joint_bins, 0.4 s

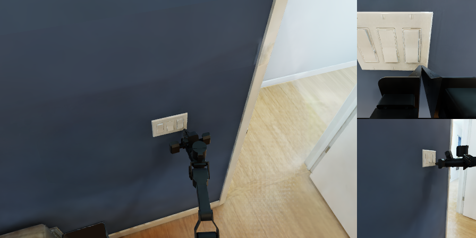R joints -15 113 98 12 -15 0, 600 -112 356, 100 1 -5, 1 -100 -1, 0. Camera -129 149 1377, 61 -19 -77, -30 -95 0

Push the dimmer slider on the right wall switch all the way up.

128 131 132 127 128 128 0
